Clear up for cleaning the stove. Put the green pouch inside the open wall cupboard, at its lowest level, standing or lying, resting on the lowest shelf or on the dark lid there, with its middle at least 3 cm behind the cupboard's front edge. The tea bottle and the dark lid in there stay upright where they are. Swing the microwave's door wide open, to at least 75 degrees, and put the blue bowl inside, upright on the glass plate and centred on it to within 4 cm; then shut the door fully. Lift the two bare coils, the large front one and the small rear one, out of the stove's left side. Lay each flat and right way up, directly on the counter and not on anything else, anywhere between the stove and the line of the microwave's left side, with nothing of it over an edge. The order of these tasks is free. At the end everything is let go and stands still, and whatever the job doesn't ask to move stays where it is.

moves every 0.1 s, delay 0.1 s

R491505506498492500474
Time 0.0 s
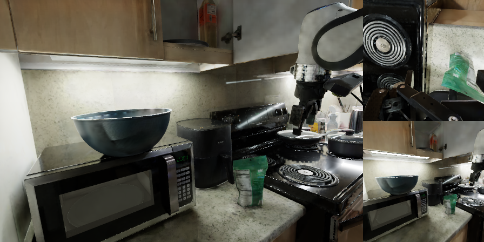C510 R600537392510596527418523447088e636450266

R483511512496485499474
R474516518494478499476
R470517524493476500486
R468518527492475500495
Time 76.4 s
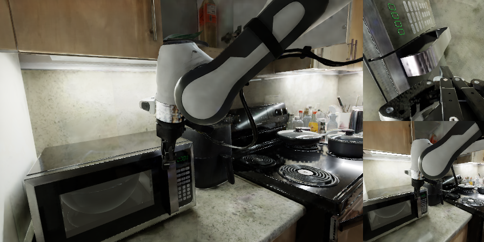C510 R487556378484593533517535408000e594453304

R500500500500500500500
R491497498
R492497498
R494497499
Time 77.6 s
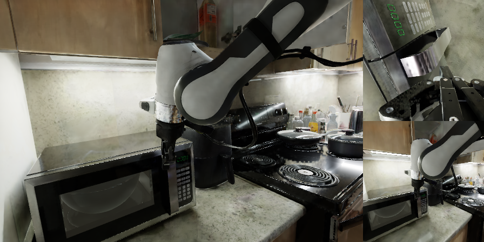C510 R486556378484593532518535408000e593453304

R510499489
R519498477
R528497467500501500500
R542498471500506500500
R553498480501510500500
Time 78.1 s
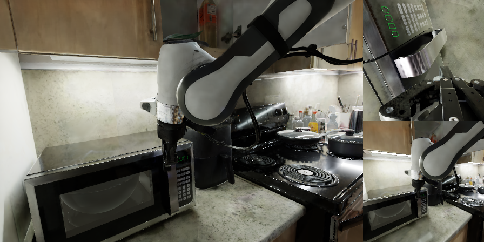C510 R489556374485593532518534408000e596451303

R555499489501511499500
R557501498501513499500
R557503504501515499500
R558505508501517498500
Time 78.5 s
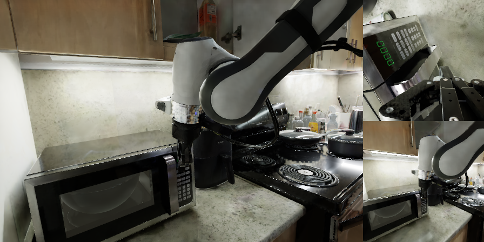C510 R501556375488593534507535407000e603449301

R547504505501513498500
R546503505501513498500
R548503506501514498500
R553504509501516498500
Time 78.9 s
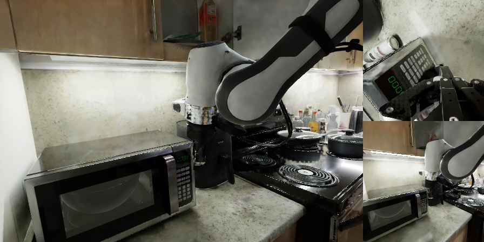C510 R512558380494593535495535406000e607448301

R545502505501513498500
R546502506502513498500
R547502506502514498500
R552504509502516497500
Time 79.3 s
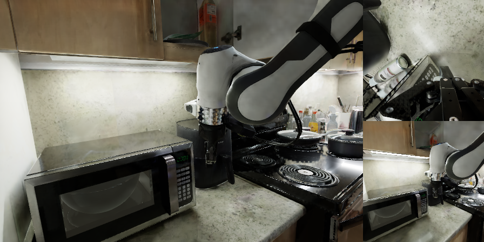C510 R523559385500593536484535408000e610447301

R543502505501512498500
R544502505501513498500
R546503506501514498500
R551503508502516498500
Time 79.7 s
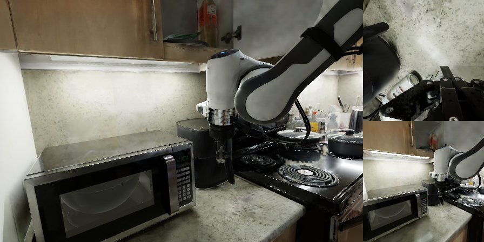C510 R534561390506593535472535411000e612447301

R542502505502512498500
R543502505502513498500
R545503505502514498500
R550503508502516497500
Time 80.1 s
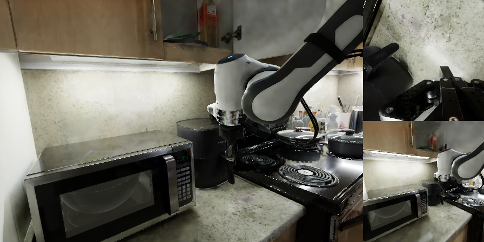C510 R544562395512593535462536415000e614447302

R541502504502512498500
R542502505501512498500
R544503505501514498500
R549504508502516497500
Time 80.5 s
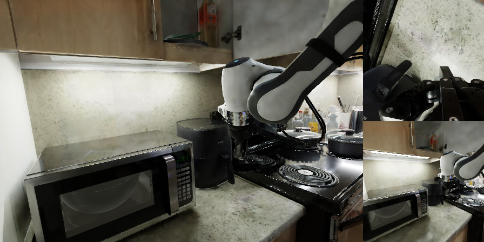C510 R555564400518593533452537421000e615447303

R539503504502512498500
R540505505502512497500
R541506506502513497500
R546508509501515497500
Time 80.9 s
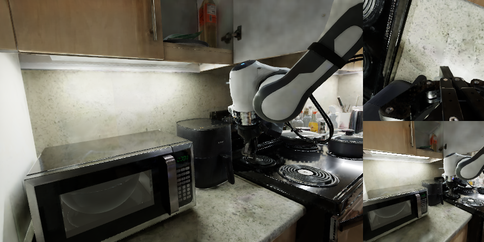C510 R566565405523592531443538428000e616447304

R537507506501511497500
R538511507501510497500
R538513508502509497500
R542516510502509497500
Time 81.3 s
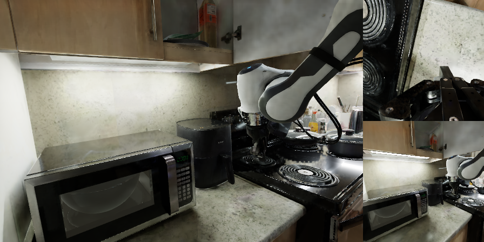C510 R577567409527592528436539434000e616447305

R532513507502507498500
R531517508502505499500
R532520508502503500500
R537524510502503500500
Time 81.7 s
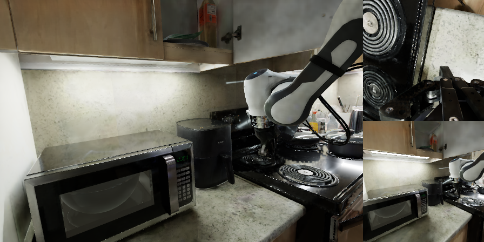C510 R588570413530592526432540438000e615448308

R529520506
R530522505
R530524505
R535527507
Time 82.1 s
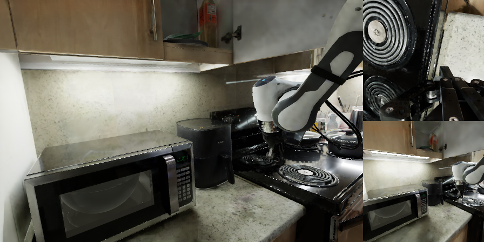C510 R597575417531591526431541441000e614449311

R528523504
R529523504
R529524504
R531525505
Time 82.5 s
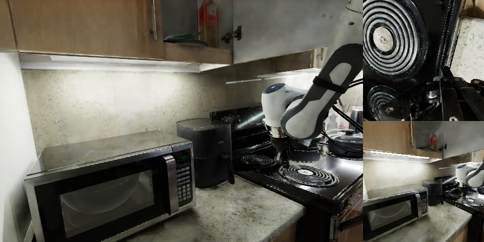C510 R607581421531591526431541441000e612451316

R527523503
R521523501
R514522499
R510521498
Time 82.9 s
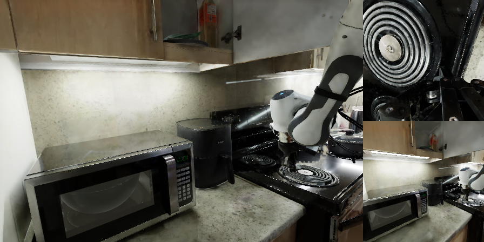C510 R615587423532591527431541441000e610453320

R508519498
R507517498
R506514498
R505513498
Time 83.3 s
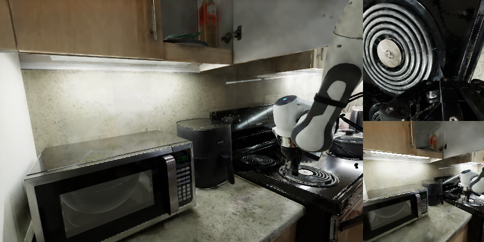C510 R618591424532591527431541440000e608455323

R504512499
R504512499
R503510498
R502508497
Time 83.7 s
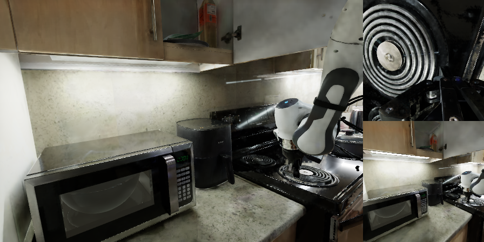C510 R619593425532591527432542440000e607456325

R500506496
R499505496
R498504495
R498504495
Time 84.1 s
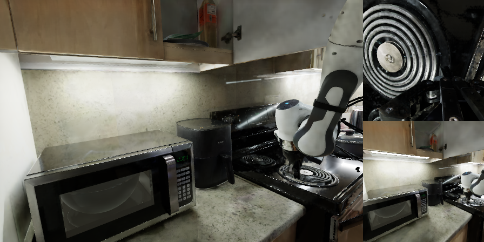C510 R620594425532591527432542440000e607456326

R498504494
R497503495
R498501496
R499500497
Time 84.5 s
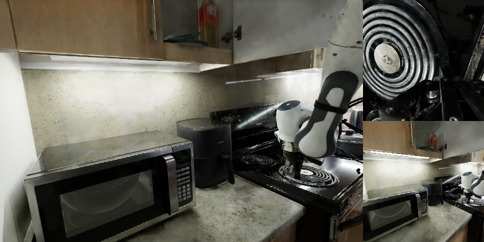C510 R620595424531591527431541440000e607457326

R500499498
R500498499
R500498499
R499498499
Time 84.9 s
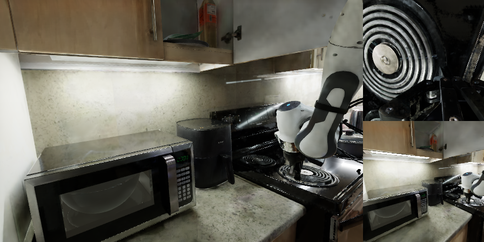C510 R619595424531591527432541439000e607456326

R499498499
R499498500
R499498499
R499498499
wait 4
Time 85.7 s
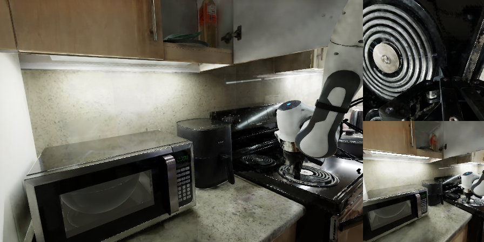C510 R619595424530591527432541440000e608456326

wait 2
R501503500
R501505500
R500508501
R500510501
R500512503
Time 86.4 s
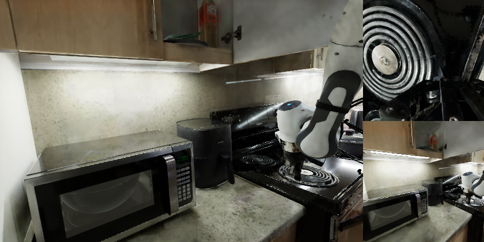C510 R619595423530591527431540440000e607456326

R501514504
R501515505
R501516505
R501516506
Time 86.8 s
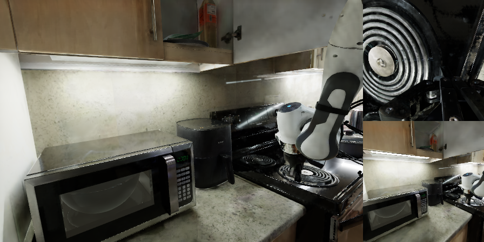C510 R619598423530592526431540440000e607457327

R501516506
R502516507
R502516507
R502516508
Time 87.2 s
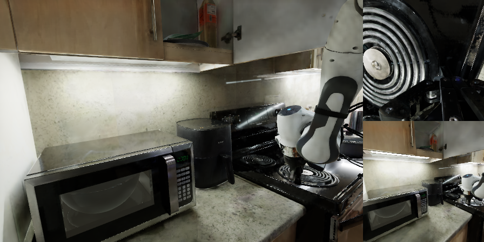C510 R619600422530592526431540440000e606458328

R502517508
R500500500500500500500
hold
hold
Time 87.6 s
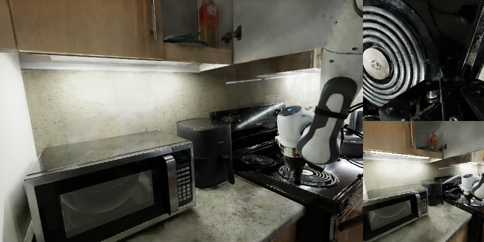C510 R619600422530592527431540440000e605458329

hold
R500502501
R501504501
R501507502
R501509503
R501511504
R502513505500500499500
R502515505
R502517506
R500500500
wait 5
R502500501
